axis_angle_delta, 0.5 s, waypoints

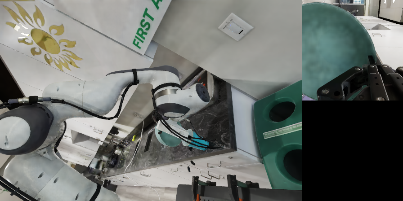R 409 101 499, 3 100 -1, -1 1 100, 3. Camera 67 -538 737, 57 80 -21, 24 -40 -88

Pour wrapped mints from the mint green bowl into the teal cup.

position: 0.1 0.1 -0.2; rotation: -0.88 0.45 0.16 0.8; gripper: 0.0
